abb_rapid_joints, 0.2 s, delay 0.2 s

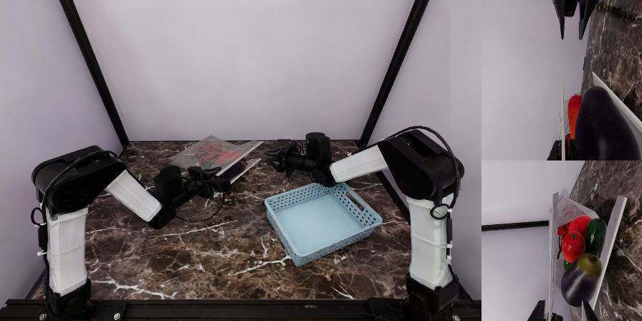R joints 30 118 65 38 -28 83, 464 -85 136, 56 79 -24, -15 -18 -97, 29. L joints -37 114 41 71 5 73, 390 90 137, 75 -66 -5, -24 -20 -95, 2. Camera -180 8 658, 77 1 -64, 0 -100 -1
T_ROB_R: MoveAbsJ [30.2,118.3,64.8,37.5,-28.4,83.1], vmax, fine, tool0;
T_ROB_R: g_MoveTo 29.1;
T_ROB_L: MoveAbsJ [-37.0,114.0,40.6,71.1,4.9,73.1], vmax, fine, tool0;
T_ROB_L: g_MoveTo 1.6;

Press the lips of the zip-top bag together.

T_ROB_R: MoveAbsJ [30.2,118.4,63.0,39.4,-29.1,82.2], vmax, fine, tool0;
T_ROB_R: g_MoveTo 30.1;
T_ROB_L: MoveAbsJ [-32.9,100.0,35.0,66.7,8.6,60.6], vmax, fine, tool0;
T_ROB_L: g_MoveTo 0.0;
